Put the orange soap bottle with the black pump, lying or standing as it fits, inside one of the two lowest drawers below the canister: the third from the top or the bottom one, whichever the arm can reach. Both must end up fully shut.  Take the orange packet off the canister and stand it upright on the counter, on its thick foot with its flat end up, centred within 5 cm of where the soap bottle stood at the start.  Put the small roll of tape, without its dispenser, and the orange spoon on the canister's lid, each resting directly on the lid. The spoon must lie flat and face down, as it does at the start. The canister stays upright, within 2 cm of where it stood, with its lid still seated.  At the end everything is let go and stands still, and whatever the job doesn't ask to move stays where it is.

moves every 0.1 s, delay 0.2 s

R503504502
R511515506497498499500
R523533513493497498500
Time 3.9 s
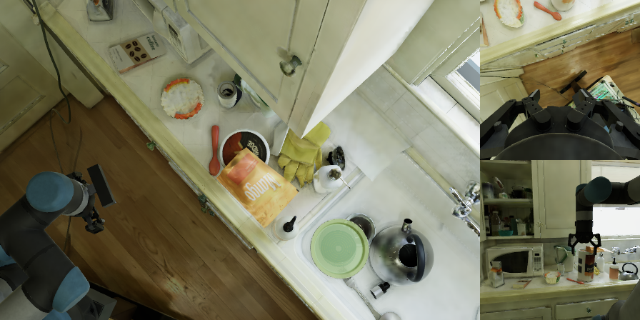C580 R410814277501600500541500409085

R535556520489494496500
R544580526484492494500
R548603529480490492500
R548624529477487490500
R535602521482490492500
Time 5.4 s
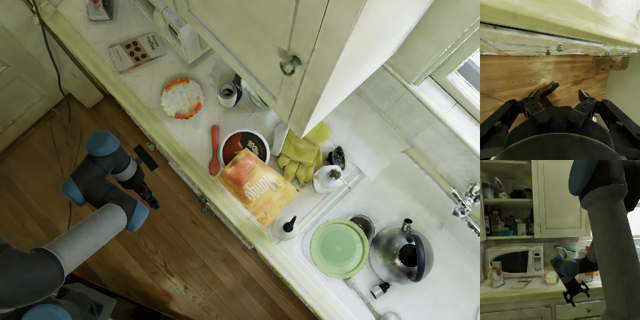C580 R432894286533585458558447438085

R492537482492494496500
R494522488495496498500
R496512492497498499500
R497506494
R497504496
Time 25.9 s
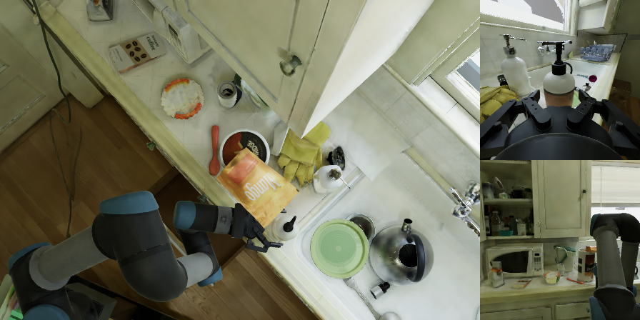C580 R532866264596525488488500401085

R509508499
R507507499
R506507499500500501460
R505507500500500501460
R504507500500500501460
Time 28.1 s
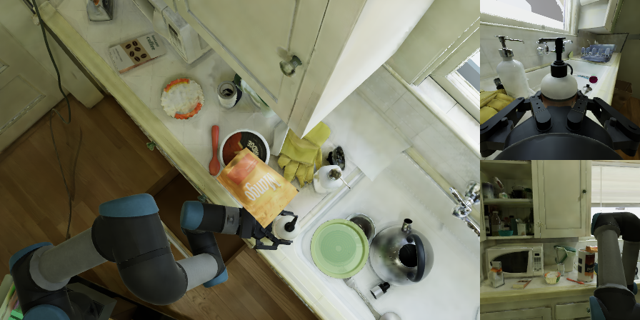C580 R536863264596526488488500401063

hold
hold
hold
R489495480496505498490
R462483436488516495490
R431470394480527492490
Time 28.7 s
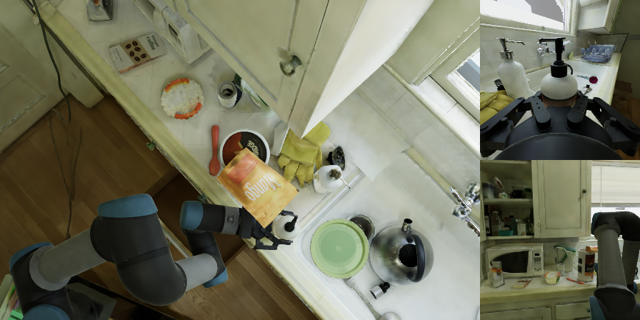C580 R536863264596526488488500401063

R436471403482525493490
R433471407483525494490
R452480437489517497490
R468487460493511498490
R482493478496506499490
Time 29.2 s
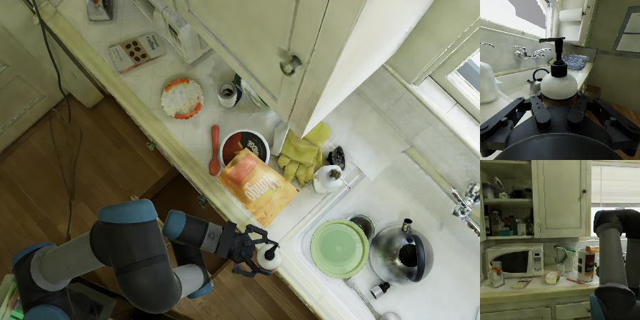C580 R520855238592516463465486407063

R491496489498503500490
R496498495
R498499497
hold
hold
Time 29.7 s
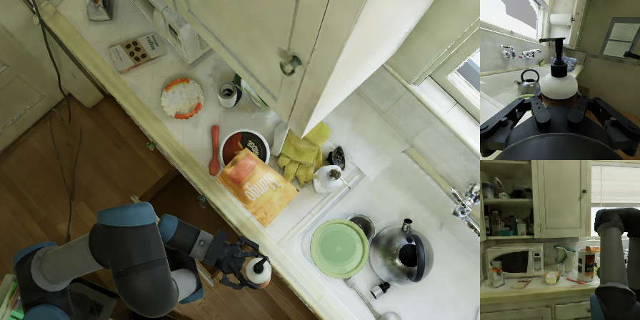C580 R515853233590514458460483410063

hold
R496518502501499505490
R480562503506496520490
R448618502513494539490
R450612502513495537490
R413644499519498550490
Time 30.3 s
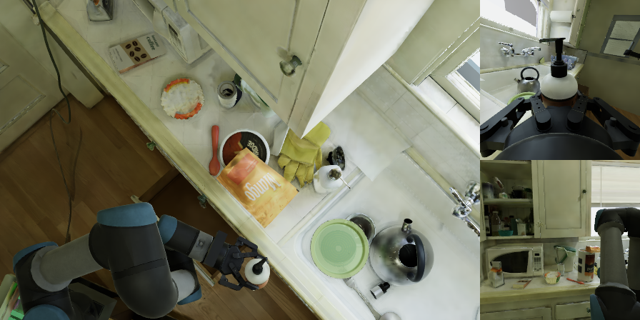C580 R513860233589522460463482409063

R426610499515500539490
R399618497518504545490
R419586497513504534490
R420574497512505531490
R443549498508504522490
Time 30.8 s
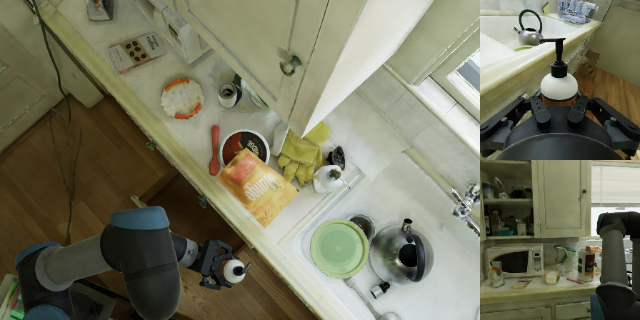C580 R490897233570564469473484405063

R462532499505503514490
R477519500503502508490
R488511500502501505490
R493507500
R496505500
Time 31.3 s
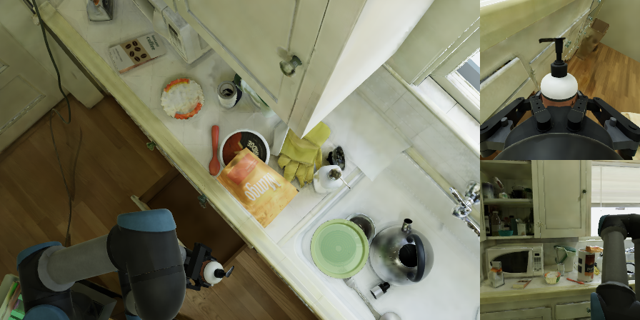C580 R477908232556577471472485405063

R497504500
R499502500
R500501500
hold
R502508504501500501490
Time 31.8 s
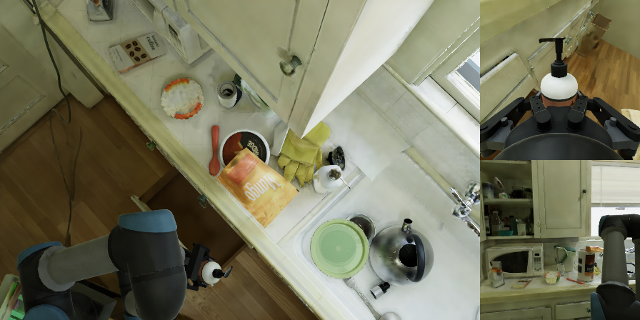C580 R475909232555579472472485405063

R506531515506502504490
R510566530513504510490
R511605548521508517490
R509593543519508515490
R502619555524512521490
R491639563527517527490
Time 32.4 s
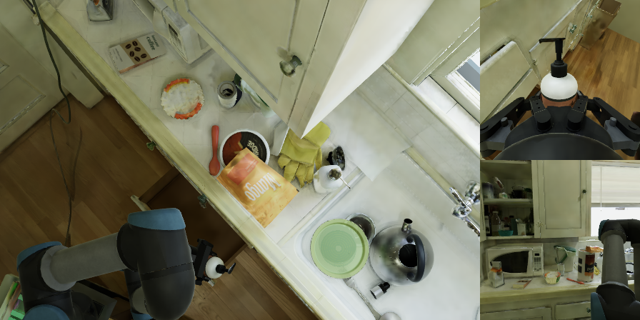C580 R477926239546587479469494405063

R490615553522515522490
R478632560525520528490
R481597544518515521490
R469611550519520527490
R458617553519523531490
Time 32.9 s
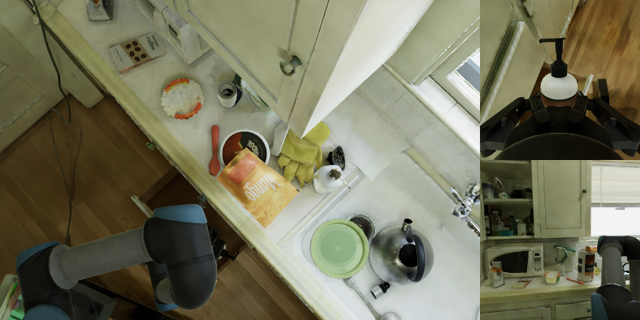C580 R474963256521598497454507412063

R464594543515519525490
R458594543514521527490
R459581537512520525490
R464566531509517521490
R474546522506512515490
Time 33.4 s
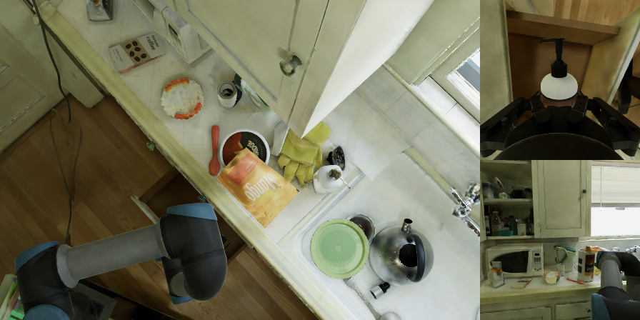C580 R463993269494599513434506425063

R484528514504507509490
R492514508502503505490
R497507504
R500503503
R501501502
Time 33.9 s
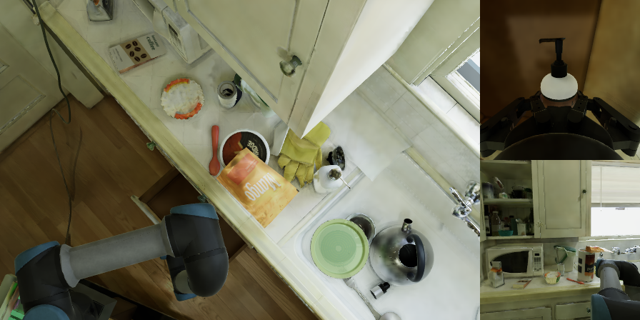C580 R456999274483597519427500432063

R501500502
hold
hold
hold
hold
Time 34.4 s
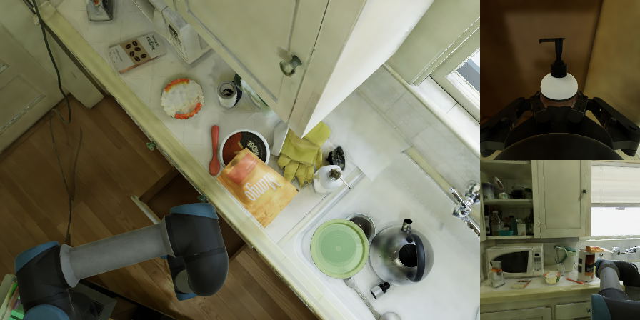C580 R456999274482596519427500432063

hold
R501506499
R501512499
R501517499
R500522499
R500519499
R500520499
R500521499
R500523499
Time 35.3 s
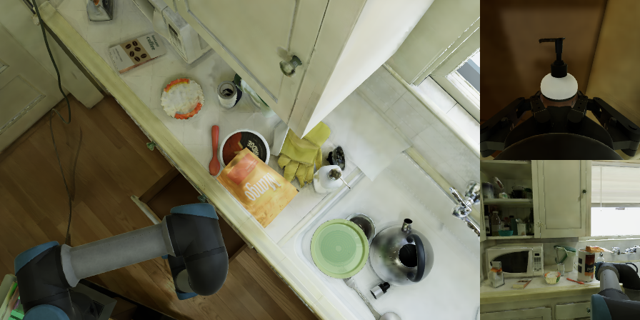C580 R457999274482597519427500432063

R499525499
R499521499
R499515499
R499510499
R499508499
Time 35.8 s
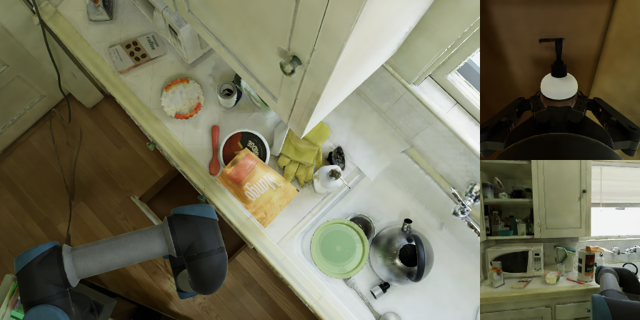C580 R457999274483597519427501432063

R499509499
R499509499500500500514
R499508499500500500514
R499506499500500500514
R499503499500500500514
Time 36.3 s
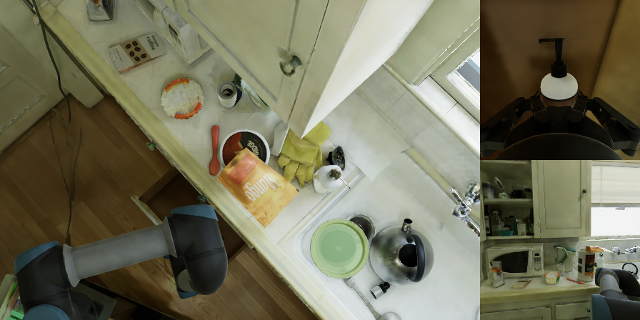C580 R457999274483597519427500432063

R501496498500500500510
R502489497
R503483496
R505478495
R506475495
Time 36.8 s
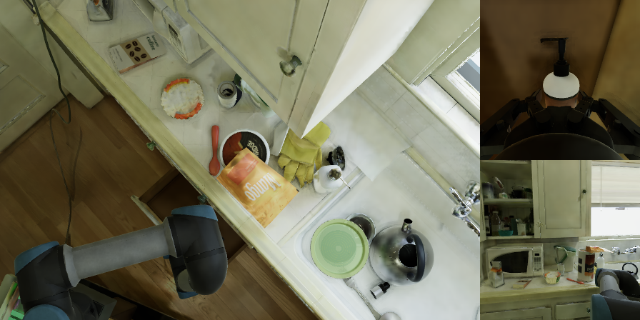C580 R456999274482597519427500432077

R507475495
R507474495
R507474495
R507476496
R506481497
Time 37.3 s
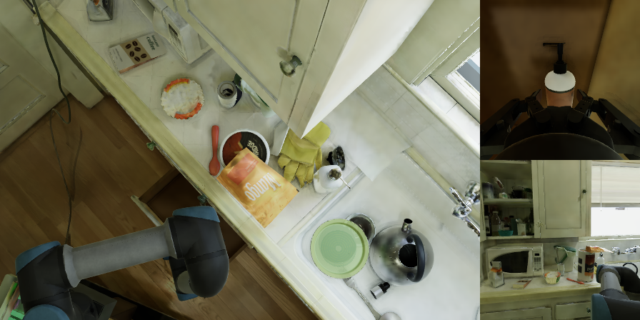C580 R457999273482596519427500432077

R505487498
R504491498
R503494499
R503496499
R503496499
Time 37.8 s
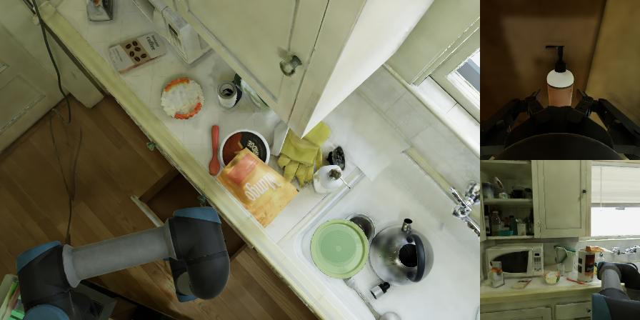C580 R458999272482596519427500432077

R502497499
R502498499
hold
hold
hold
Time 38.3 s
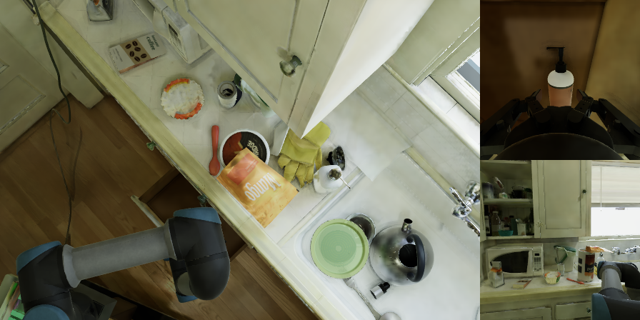C580 R459999272483597519427500432077

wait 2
R504490497498496497500
R516462487493487488500
R529423474486475478500
R538386463479465469500
R532400468481470474500
R529391466479470474500
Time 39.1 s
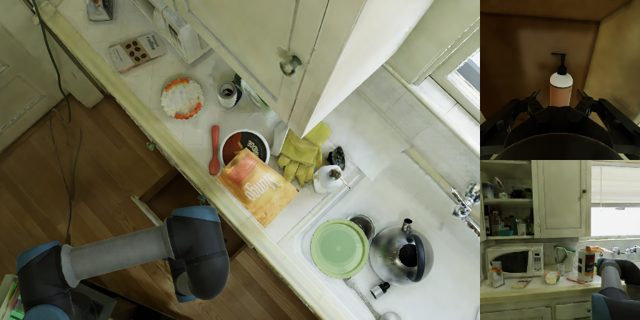C580 R463996268492599511436503423077

R521407471482476479500
R514431479487483485500
R508455487492489490500
R504475493495494494500
R502488497498497497500
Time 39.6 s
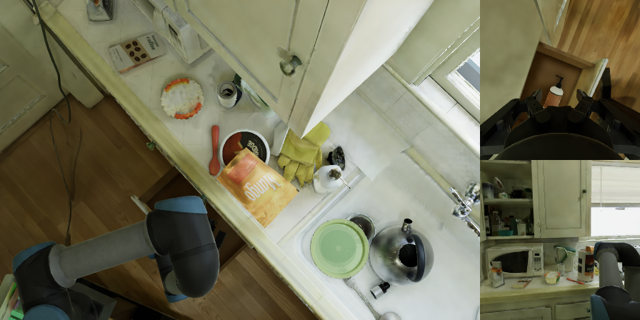C580 R471968259514599493459499409077

R501494499
R500497501
hold
hold
hold
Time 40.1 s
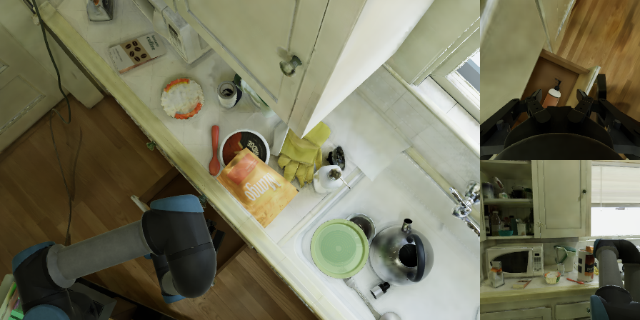C580 R471965258517598491462499408077

R492504501497496500500
R472513501490486500500
R443523499480471499500
R414531493468454499500
R393532483459441498500
R385525471452432497500
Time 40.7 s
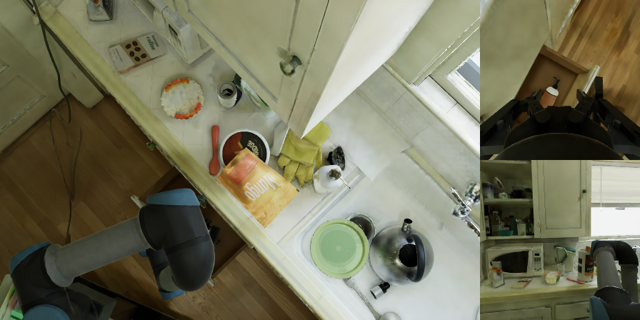C580 R464968259520597484476490404077

R391515461450431496500
R407504457453437495500
R431498462463451495500
R455496471475467497500
R474497481485481498500
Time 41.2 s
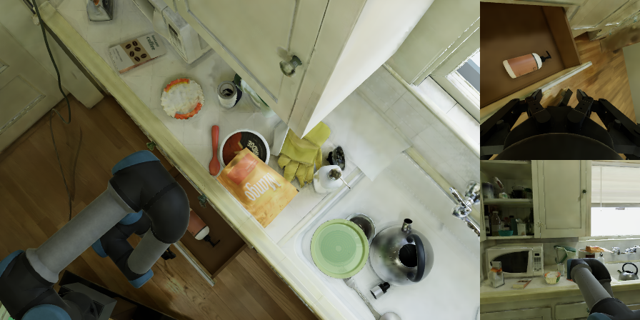C580 R432974250543582462536446424077

R486499488492490499500
R492501492495496500500
R495502495497498500500
R496502496
R497502496
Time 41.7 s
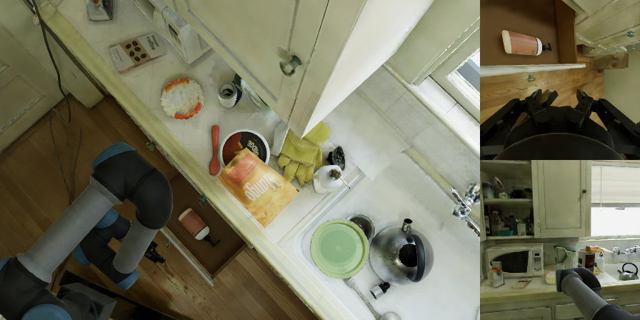C580 R427972246551576460546436438077

R498502498
R499502499
hold
hold
hold
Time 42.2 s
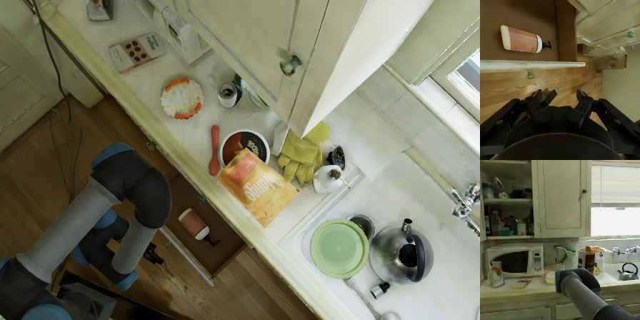C580 R426973245551575458546435440077

R501500501
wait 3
R502507506501498499500
R502523517503492495500
R500544529506484491500
R494561536508478487500
R489566536509475485500
R486557528508478486500
R488540518506484490500
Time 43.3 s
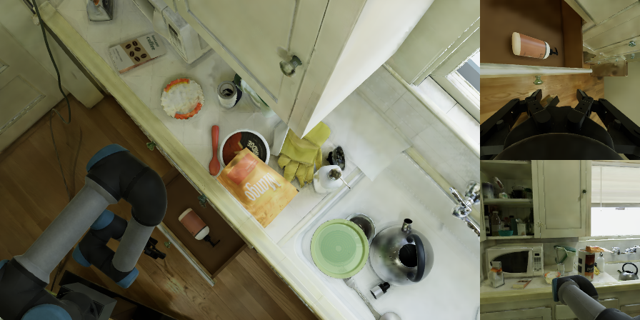C580 R426984253562573470549435442077

R491524510504490494500
R495513504502495497500
R497506501500497498500
R498503500
hold
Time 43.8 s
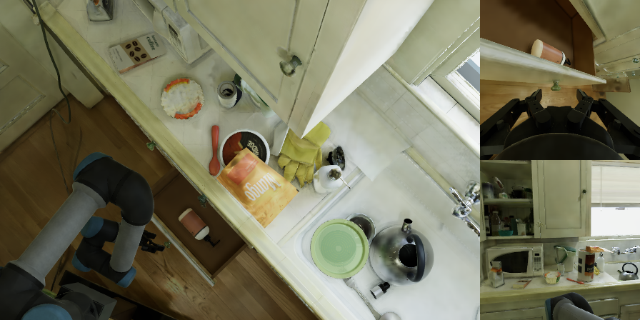C580 R423994257571569483551434445077

hold
hold
hold
hold
hold
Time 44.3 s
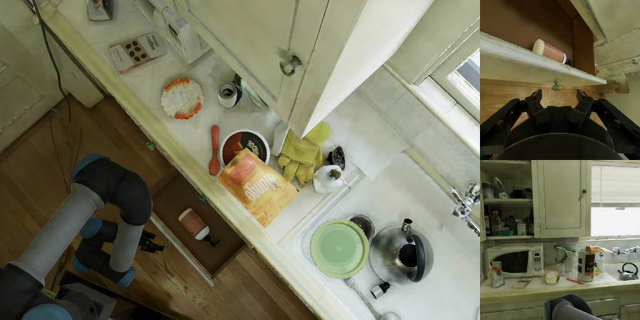C580 R423994257572568483551433446077

R502505500500500500463
R503511500501500500463
R504514500501500500463
R507516499
R510516498500501500476
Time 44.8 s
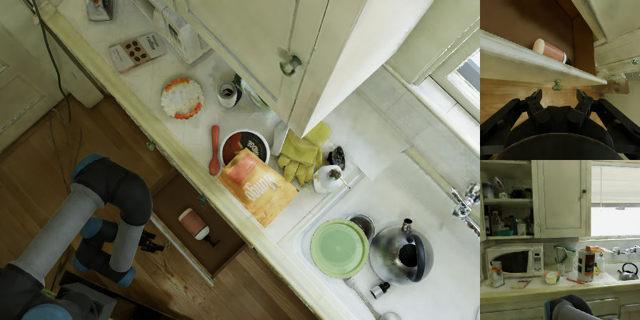C580 R423996257572568483551433446062

R512515498500501500488
R513514497
R512511498501500500494
R510510498501500501495
R508507499501500501495
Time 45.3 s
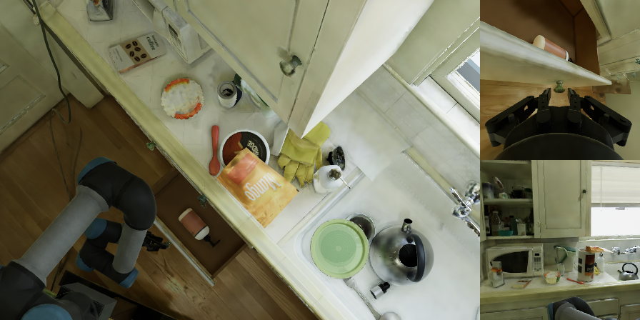C580 R426999257572568483551433446036

R506506499501500500495
R505504499500500500495
R503503499500500500495
R503502500500500500469
R502501500501500500469
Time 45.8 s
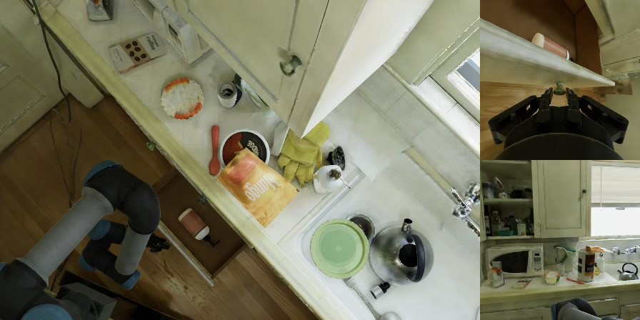C580 R428999256571568483551433446031

R501501500501500500471
R501501500501501500472
R503502502500501500472
R506502505
R511502509
